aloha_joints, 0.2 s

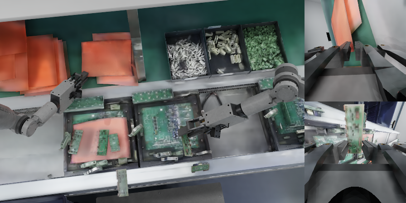R joints 129 -56 -137 -96 78 57 -127, 316 -98 281, 0 68 -74, -3 74 68, 34. L joints 27 67 61 -58 45 49 -90, 640 260 150, 76 -42 -49, -43 25 -87, 10. Camera 18 53 1238, 40 -5 -91, -12 -99 0
[0.471, 1.161, 1.060, -1.018, 0.788, 0.855, -1.569, 0.14, 2.256, -0.973, -2.387, -1.683, 1.361, 0.992, -2.216, 0.46]

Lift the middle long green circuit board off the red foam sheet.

[0.471, 1.161, 1.060, -1.018, 0.788, 0.855, -1.570, 0.00, 2.256, -0.972, -2.388, -1.677, 1.364, 0.992, -2.214, 0.32]
